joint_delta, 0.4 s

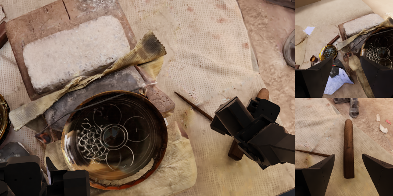R joints 16 92 23 -7 22 63, 237 -230 92, 32 -30 -90, -76 -65 -5, 57. L joints 8 55 65 -52 12 22, 277 232 419, 76 -11 -65, -27 -95 -16, 56. Camera 93 97 1193, 27 -11 -96, -38 -92 0

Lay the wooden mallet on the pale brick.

R504546495533499525501
